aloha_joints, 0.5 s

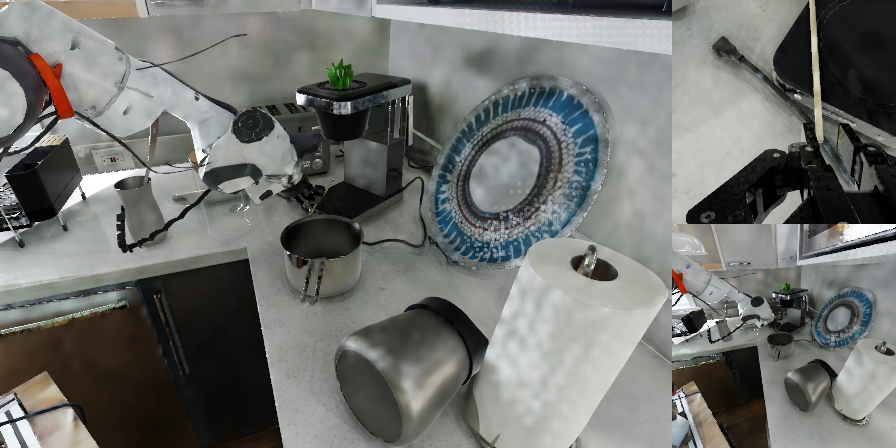R joints -6 20 13 -114 45 169 118, 735 59 82, 59 26 -77, 40 -92 0, 22. Camera 140 -559 536, 64 56 -52, 65 -76 -2
[-0.110, 0.345, 0.223, -1.987, 0.790, 2.941, 2.059, 0.25]

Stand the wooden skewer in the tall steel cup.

[-0.096, 0.427, 0.224, -1.925, 0.786, 2.967, 2.058, 0.25]
